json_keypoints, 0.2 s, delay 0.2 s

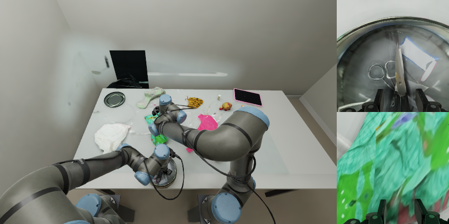R 514 -31 55, 0 0 -100, 77 -63 0, 40. L 213 -10 26, 0 0 -100, -56 -83 0, 45. Camera -55 -34 976, 62 -2 -79, 0 -100 2
{"right": {"points": [514.2, -30.9, 174.9, 490.5, -11.6, 54.9, 537.2, -50.0, 54.8]}, "left": {"points": [212.6, -10.6, 145.9, 194.2, -37.0, 25.7, 230.8, 17.0, 26.0]}}

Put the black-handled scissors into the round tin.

{"right": {"points": [514.2, -31.0, 186.6, 490.7, -11.9, 66.6, 536.8, -49.8, 66.5]}, "left": {"points": [212.5, -10.7, 156.4, 194.2, -37.1, 36.3, 230.6, 16.8, 36.6]}}
